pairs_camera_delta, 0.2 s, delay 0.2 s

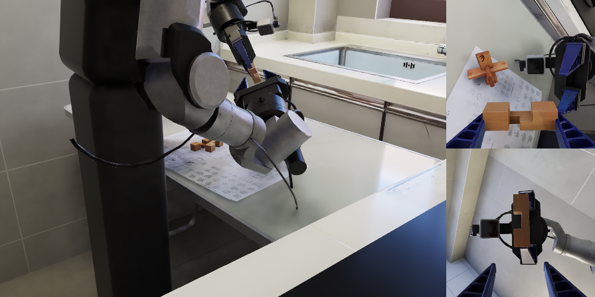R 78 -173 1043, -4 -54 84, -92 35 18, 47. L 78 -197 1114, 38 78 -49, -31 -39 -86, 64. Camera 451, 0 -93 -38

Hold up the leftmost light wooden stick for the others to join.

R: position x=-3 y=-4 z=+9 rotation rx=+0.2 ry=-0.3 rz=+0.2 grip=-1 | L: position x=+1 y=-1 z=-1 rotation rx=-0.3 ry=-0.3 rz=-0.2 grip=-40
